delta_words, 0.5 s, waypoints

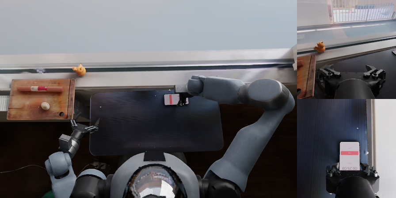R 156 1215 267, -21 98 -1, -5 0 100, 71. L -320 1055 146, 23 59 77, 96 -1 -28, 103. Camera 1225, -1 98 22, 100 1 0

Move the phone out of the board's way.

R up 29 tipaway 0 close 17
